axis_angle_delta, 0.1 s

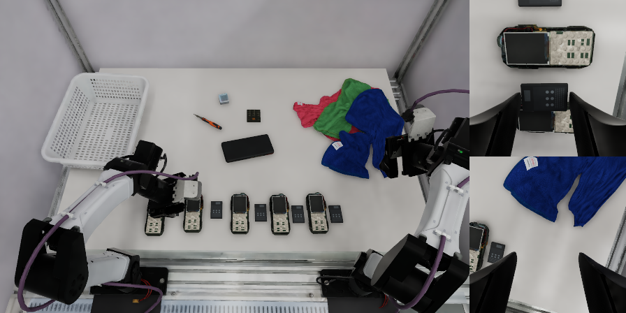R 272 -391 188, 66 20 -72, 27 -96 -2, 70. L 196 199 64, 4 -51 -86, -100 -3 -3, 53. Camera -171 11 964, 50 2 -86, 1 -100 -1

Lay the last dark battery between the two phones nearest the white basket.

right position: 0.0 0.0 0.0; gripper: 7.0
left position: -0.6 -0.1 -1.5; rotation: -0.15 0.96 -0.22 3.1; gripper: 4.2
